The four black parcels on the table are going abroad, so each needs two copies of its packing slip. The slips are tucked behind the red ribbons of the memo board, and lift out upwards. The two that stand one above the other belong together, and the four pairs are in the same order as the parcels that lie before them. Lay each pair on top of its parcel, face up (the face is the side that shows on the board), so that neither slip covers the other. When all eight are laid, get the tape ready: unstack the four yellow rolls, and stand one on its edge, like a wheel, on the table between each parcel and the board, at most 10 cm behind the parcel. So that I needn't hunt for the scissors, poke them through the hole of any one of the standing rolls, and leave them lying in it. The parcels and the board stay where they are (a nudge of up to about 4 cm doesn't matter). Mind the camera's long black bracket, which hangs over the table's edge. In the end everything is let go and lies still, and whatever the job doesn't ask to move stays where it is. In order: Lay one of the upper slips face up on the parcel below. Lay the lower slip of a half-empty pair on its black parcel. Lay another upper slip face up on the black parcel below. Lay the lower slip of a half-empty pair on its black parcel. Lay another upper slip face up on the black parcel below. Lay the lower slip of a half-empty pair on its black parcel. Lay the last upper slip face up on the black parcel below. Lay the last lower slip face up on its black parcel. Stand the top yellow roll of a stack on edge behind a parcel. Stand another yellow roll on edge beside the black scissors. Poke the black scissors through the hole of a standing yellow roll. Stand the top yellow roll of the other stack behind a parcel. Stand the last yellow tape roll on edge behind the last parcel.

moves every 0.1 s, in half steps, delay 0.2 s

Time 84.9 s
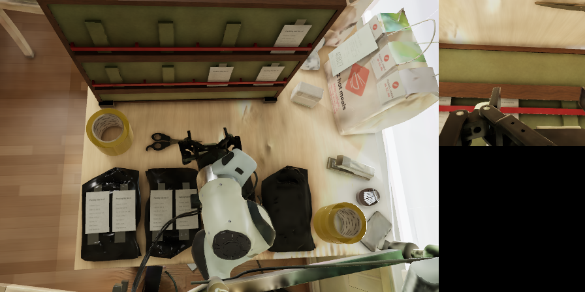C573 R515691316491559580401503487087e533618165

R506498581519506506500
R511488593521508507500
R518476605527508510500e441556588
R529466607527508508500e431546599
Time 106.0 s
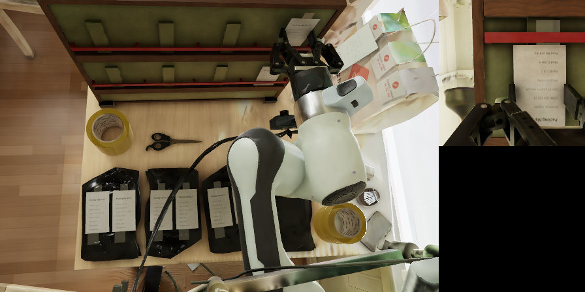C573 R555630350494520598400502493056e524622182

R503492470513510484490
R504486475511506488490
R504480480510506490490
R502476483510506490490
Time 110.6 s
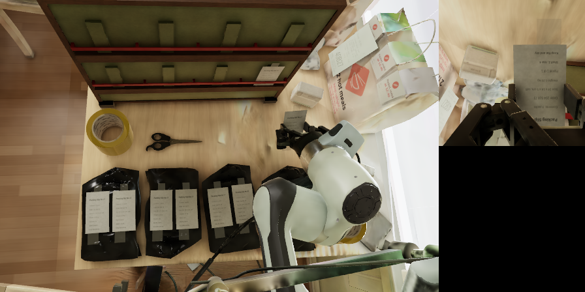C573 R574691311499583555401506489056e531610170

R541572324436512501490e508464477
R529552345446510503490e506468481
R517532375457506504490e504472484
R505516412470502502490e502478488
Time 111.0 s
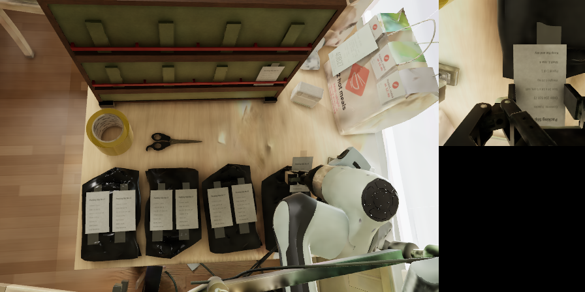C573 R583706284501597523400502496056e532607167

R494504449481500501490e502482492
R487498475490498501490
R481496485494496503490
R482496488494494503490
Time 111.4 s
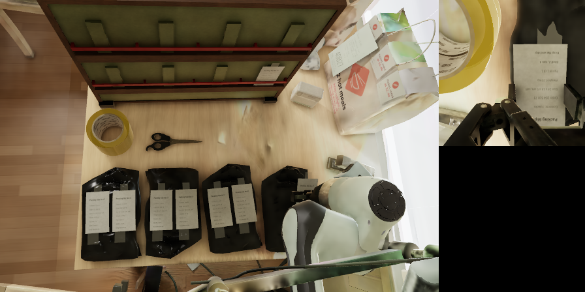C573 R586708275501599513400501499056e533606166

R481496490494494503490
R481494490496494503490
R482494495496494503490
R484494496
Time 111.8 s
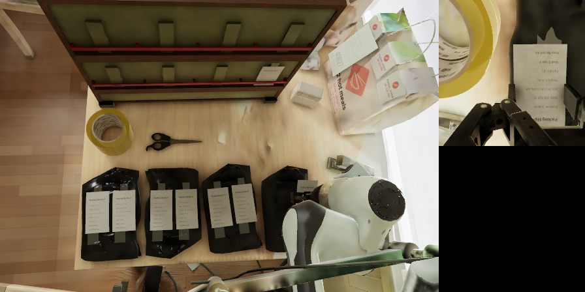C573 R586708274501599511400501499056e533605166

R486496497
R489496499
R494498499
hold
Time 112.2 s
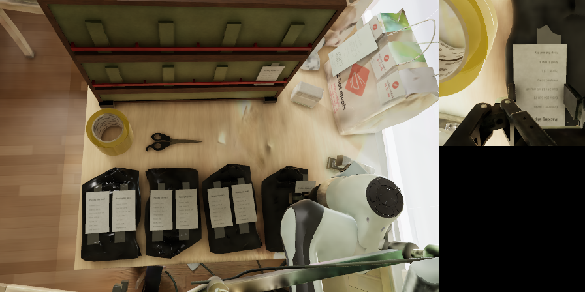C573 R584708274501600509400501497056e533604166

hold
hold
hold
hold
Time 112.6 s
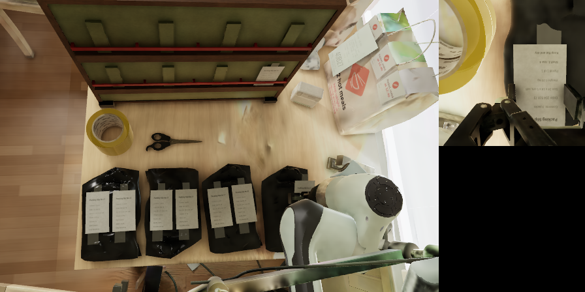C573 R584708273501600509400501497056e533604166

hold
hold
hold
hold
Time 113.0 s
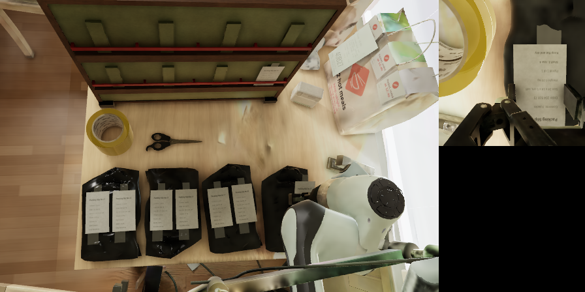C573 R584708273500600509400500497056e533604166

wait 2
R499500502502500501532
R499498502502500501532
R506492515516500500532
R511488526531500501523
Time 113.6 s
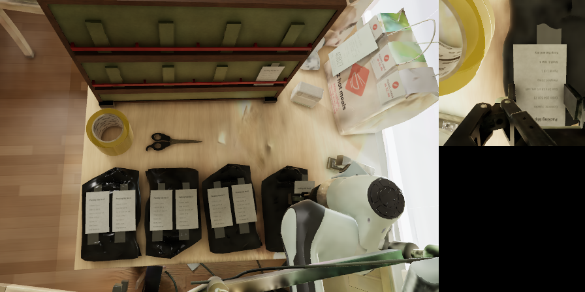C573 R584707273500600510400500497064e533604165

R515482544544498503512
R515480552550498504500
R512476570553498506500
R508476586555498507500
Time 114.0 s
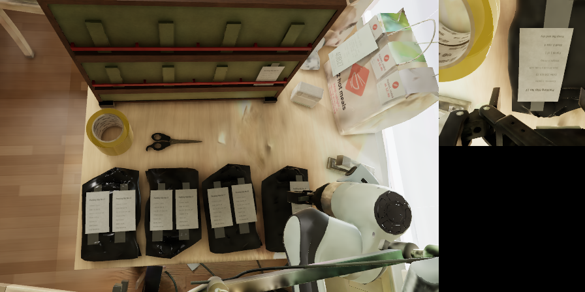C573 R586703278500597525400501496087e535605161

R500476600553498506500
R497476606549498506500
R500484593540498506500e492554527
R501486591538500505500e488550539
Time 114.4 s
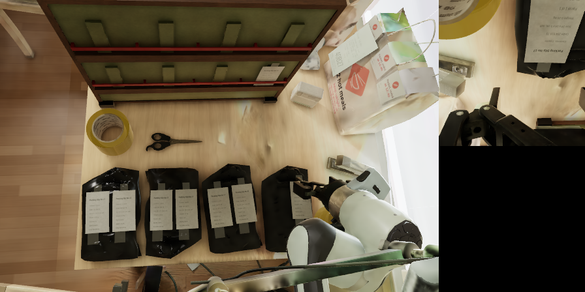C573 R587697289498587549400501494087e536610157

R503488595535500503500
R501488598533502502500
R493488605533502502500
R488490607533502502500
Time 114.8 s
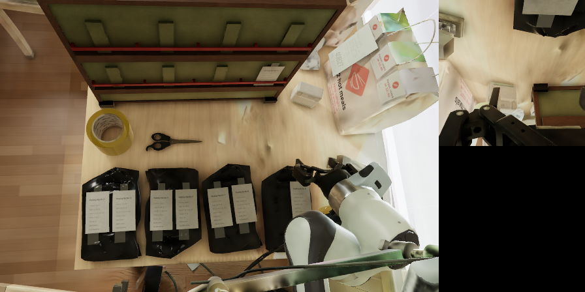C573 R585691299495578562400499492087e535614159

R487494604530502503500e470552572
R482500601530502503500e466546575
R478500600527502501500
R476502594523504499500
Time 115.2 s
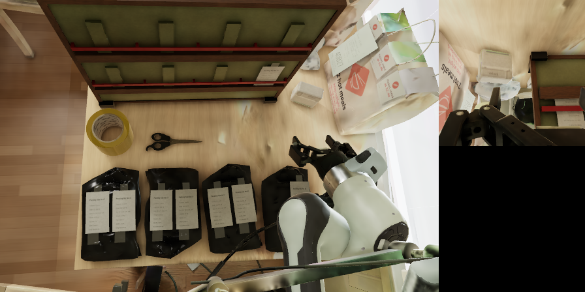C573 R581685315492566575400499491087e532619166

R468504592522504501500
R463504589524504502500
R462508586524504502500e455540571
R458514582521504502500e453536570
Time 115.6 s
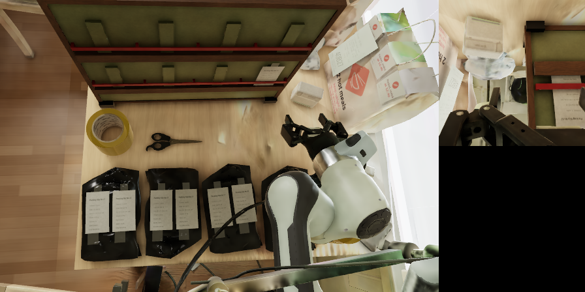C573 R574680328491557582401500490087e528622175

R454516580519504499500
R453516575514504499500
R470520555512506499500
R475524546512506499500
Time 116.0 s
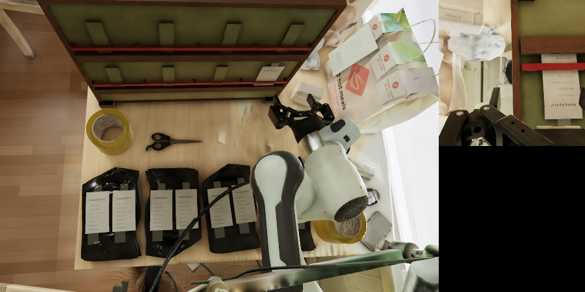C573 R567678338490549587401499489087e524624181

R479528539510506499500e465522540
R476528535509506500500e466518538
R477526533507504499500
R487526525504504497500
